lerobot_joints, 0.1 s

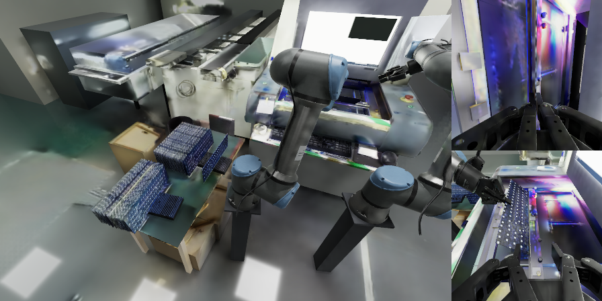R joints -112 -114 -71 -95 144 -103, 621 -435 545, 20 78 -59, 97 -25 0, 50. L joints -120 -110 -103 -8 101 260, 599 -165 452, 73 -20 -65, 63 -17 76, 4. Camera -579 292 1007, 74 8 -67, 11 -99 0
{"right_j1.pos": -111.9, "right_j2.pos": -114.0, "right_j3.pos": -71.2, "right_j4.pos": -94.5, "right_j5.pos": 143.5, "right_j6.pos": -102.9, "right_grip.pos": 57, "left_j1.pos": -120.0, "left_j2.pos": -110.2, "left_j3.pos": -103.1, "left_j4.pos": -8.3, "left_j5.pos": 101.3, "left_j6.pos": 259.6, "left_grip.pos": 4}

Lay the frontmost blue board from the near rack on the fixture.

{"right_j1.pos": -111.9, "right_j2.pos": -114.0, "right_j3.pos": -71.2, "right_j4.pos": -94.5, "right_j5.pos": 143.5, "right_j6.pos": -102.9, "right_grip.pos": 57, "left_j1.pos": -119.6, "left_j2.pos": -110.2, "left_j3.pos": -101.9, "left_j4.pos": -14.1, "left_j5.pos": 100.2, "left_j6.pos": 258.7, "left_grip.pos": 33}
